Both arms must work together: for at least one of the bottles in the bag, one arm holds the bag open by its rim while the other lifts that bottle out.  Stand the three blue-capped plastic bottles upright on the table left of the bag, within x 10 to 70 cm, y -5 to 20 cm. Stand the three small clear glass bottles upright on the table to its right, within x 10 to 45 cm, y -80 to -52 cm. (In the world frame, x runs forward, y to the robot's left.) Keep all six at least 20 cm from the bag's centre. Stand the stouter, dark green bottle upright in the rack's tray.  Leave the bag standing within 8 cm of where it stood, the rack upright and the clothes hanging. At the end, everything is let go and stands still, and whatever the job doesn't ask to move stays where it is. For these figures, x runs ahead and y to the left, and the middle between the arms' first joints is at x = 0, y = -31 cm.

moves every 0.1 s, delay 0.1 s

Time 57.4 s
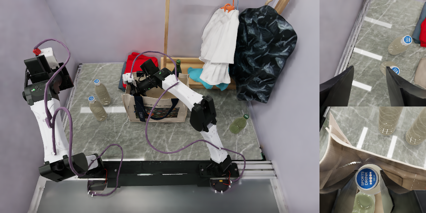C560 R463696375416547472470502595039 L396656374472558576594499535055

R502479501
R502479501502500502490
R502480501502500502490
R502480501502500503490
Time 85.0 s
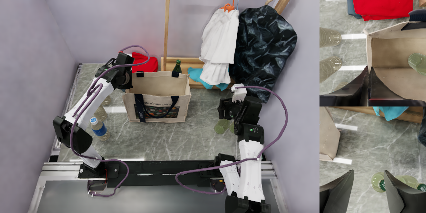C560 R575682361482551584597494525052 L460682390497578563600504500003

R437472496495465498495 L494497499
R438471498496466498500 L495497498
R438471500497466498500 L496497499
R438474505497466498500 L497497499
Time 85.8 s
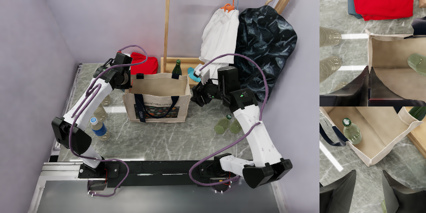C560 R537669370437560548558495582048 L459682389498578563600503500003

R444490526499463501500 L497497499
R444499522500461501500 L498497499
R445508519500461502500 L499497499
R448522510499460502500 L500497499
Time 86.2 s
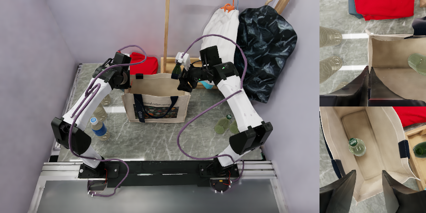C560 R519670385424561521523495597048 L458682389498578562600503500003

R452532503498460502500 L501497499
R464540489497462502500 L501497499
R474544479496465503500 L501497499
R488540470495471503500 L501498500
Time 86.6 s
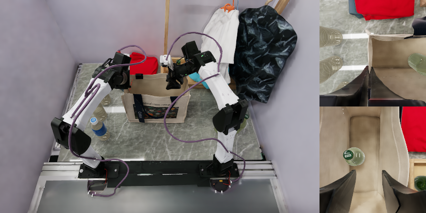C560 R508685388422563494490497599048 L458681389498578562600503499003

R495534469495476504500 L501498500
R499526473495483504500 L501498501
R499520478495487504500 L501498501
R498511484495492503500 L501498501
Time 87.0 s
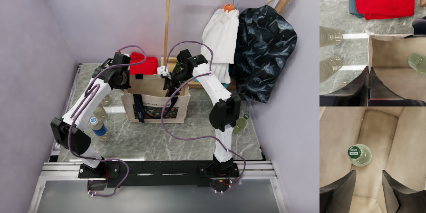C560 R509693384423562482475498597048 L458681389498578562600503499003

R498504487495495503500 L501498501
R498501487494497503500 L501498501
R499500487493498502500 L501498501
R499501487493498502500 L501498501
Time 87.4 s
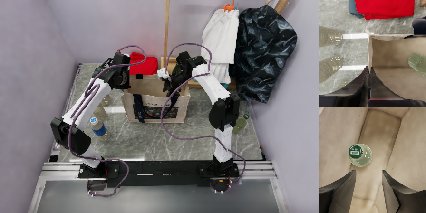C560 R508694383423561480472496596048 L458681389498578562600503499003

R499500487493498502500 L501498501
R499501489494499501500 L501498501
R500501492495499501500 L501498501
R500501495497500500500
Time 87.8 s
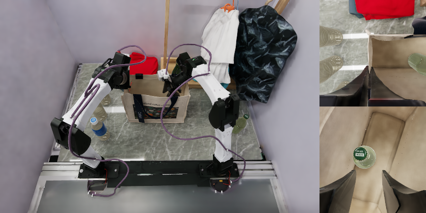C560 R508694381423559477471500596048 L458681389498578562600503499003

R500500498
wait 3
R497503497500499500500
R495506493500498500500
R489514488500496500500
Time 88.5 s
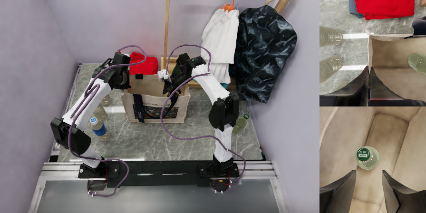C560 R508696379423559473470504595048 L458681389498578562600503499003

R483517486502495501500
R479515489505495502500
R479510493506497503500
R481502499508499504500
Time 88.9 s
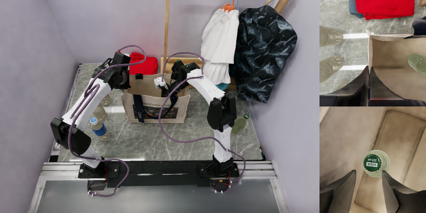C560 R503704374426559468465506593048 L458681389498578562600503499003

R484499501507501503500
R488499500505501502500
R491498500503501501500 L501500502
R495497500503501500493 L501500502
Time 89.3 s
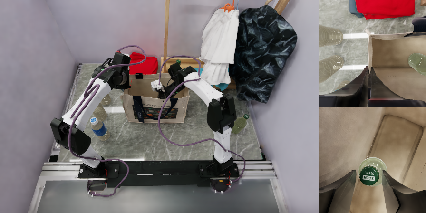C560 R500706374424558470465503594048 L458681389498578562600503499003

R497496500502501500493 L501500502
R498495500502501500494 L501500502
R498495499
R499495499
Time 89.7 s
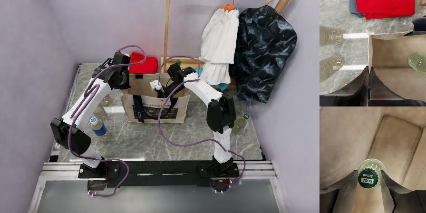C560 R500706374424558470465503594041 L458681389498578562600503499003

R499495499
R499495499502501500460
R500495500502501500460
R501495500502501500469
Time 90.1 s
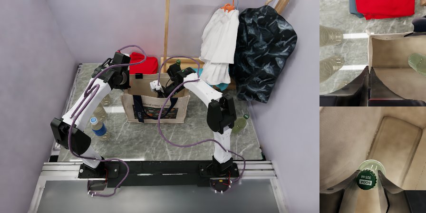C560 R499706373424558470465503594032 L458681389498578562600503499003

R500495500502500500469
R501495500502500500469
R500490500
R500485501501502500490
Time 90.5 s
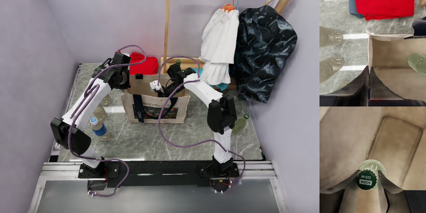C560 R499706373424558471466502594032 L458681389498578563600503499003

R501478502
R501471503500504500490
R500471504501504501490
R498473503501503503490 L499501499
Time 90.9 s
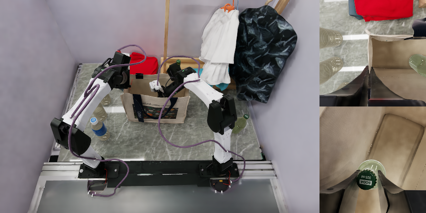C560 R500705374426562473468504595032 L458680390499577564600503499003

R497475502501501505490 L498503497
R496476501501501506490 L498503497
R496476501501500506490 L498503497
R496476501502500506490 L499503497
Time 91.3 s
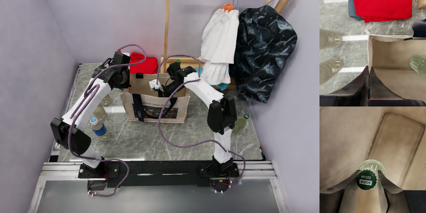C560 R500704374426562473469505595032 L458680390499577564600502499003

R496476501502500506490 L499503497
R496480502502500506490 L499503497
R496485502502500505490 L498503497
R496491502501499505490 L498503497
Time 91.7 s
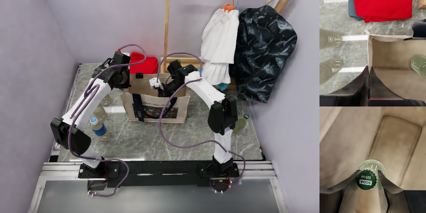C560 R500700374425561474470503595032 L458680390499577564600502499003

R496496501500499504490 L498503497
R497499501500499503490 L499503497
R497501501 L499503497
R498501501 L499502498
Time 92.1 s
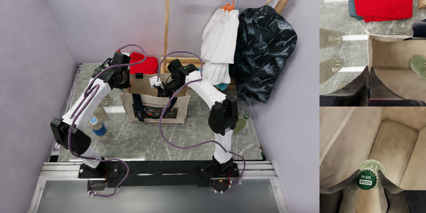C560 R500698373424559474470503595032 L458680390499577564600502499003

R498502502 L499502498
R499502502 L499502499
R499503502
R499503503
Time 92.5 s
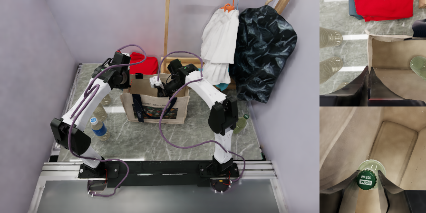C560 R499698373423558473469503595032 L458681390498577563600503499003

R499503502
R499503502
R500503502
R500503501
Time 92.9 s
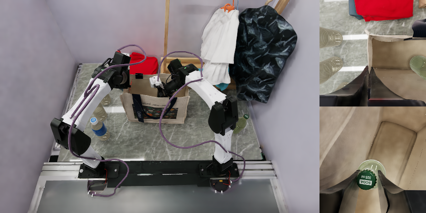C560 R499698374423558474469502595032 L458681389498577563600503499003

R501503501
R500503500
R500503500
R500503500
R501503501
R501503501
R501497502499501499490
R501491504499502500490
R504475510499507501490
R507461516499511501490
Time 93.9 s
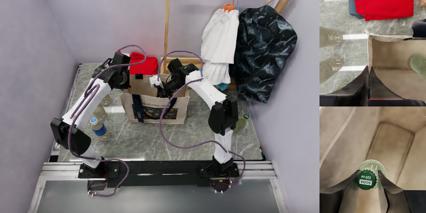C560 R499696375422558475469500595032 L458681389498578563600503499003

R515444519498517501490
R522432519499521502490
R528427512499525502490
R532424505499527501490
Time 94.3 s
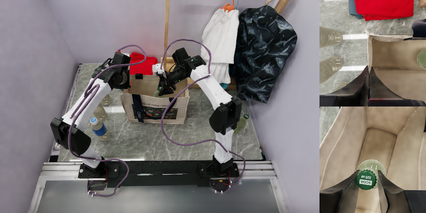C560 R501679382417554488484497599032 L458681389498578563600503499003

R535418496501529502490
R537410494505530503490
R539410492508532504490
R541413493508533505490
